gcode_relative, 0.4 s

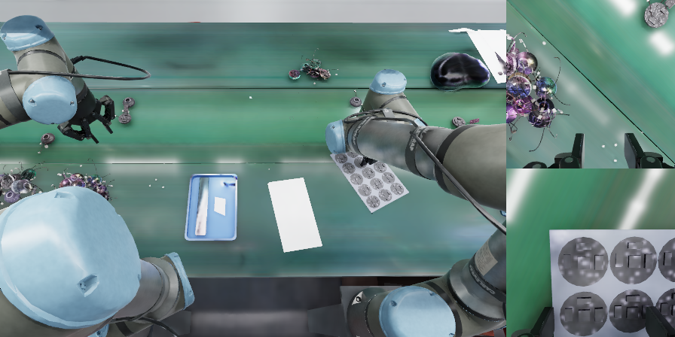R 481 -345 8, -10 -5 -99, -89 -45 11, 80. L 445 388 190, 0 0 -100, 71 -71 0, 38. Camera -2 2 872, 45 -1 -89, -1 -100 1

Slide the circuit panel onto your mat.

T1 G91 G1 X-19.5 Y-13.4 Z-0.3 A0.0 B0.0 C0.0 S79.6
T2 G91 G1 X0.0 Y0.0 Z0.0 A0.0 B0.0 C0.0 S38.5
